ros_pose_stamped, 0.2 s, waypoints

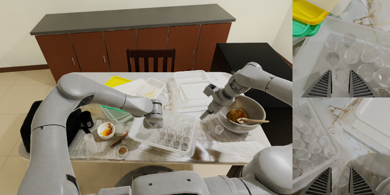R 552 -334 115, 28 19 -94, 58 -82 0, 41. L 546 -37 62, 44 -4 -90, -8 -100 0, 42. Camera -112 41 914, 73 -5 -68, -9 -100 -3
right_pose: {position: {x: 0.5520, y: -0.3337, z: 0.1146}, orientation: {x: -0.939, y: -0.300, z: -0.164, w: 0.051}}
right_gripper: {position: 0.0412}
left_pose: {position: {x: 0.5465, y: -0.0366, z: 0.0617}, orientation: {x: 0.974, y: -0.041, z: 0.224, w: 0.010}}
left_gripper: {position: 0.0421}

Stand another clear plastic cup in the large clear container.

right_pose: {position: {x: 0.5527, y: -0.3339, z: 0.1156}, orientation: {x: -0.937, y: -0.303, z: -0.167, w: 0.054}}
right_gripper: {position: 0.0414}
left_pose: {position: {x: 0.5477, y: -0.0380, z: 0.0406}, orientation: {x: 0.973, y: -0.041, z: 0.227, w: 0.012}}
left_gripper: {position: 0.0419}
